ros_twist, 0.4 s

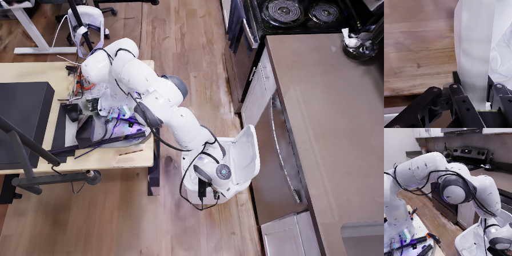R 451 -448 -364, 0 0 -100, 9 100 0, 30. Camera 279 -743 989, 5 45 -89, 100 -7 2

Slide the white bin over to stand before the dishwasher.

twist: {linear: {x: 0.004, y: 0.001, z: 0.065}, angular: {x: 0.02, y: -0.03, z: -0.06}}
gripper: {position: 0.079}
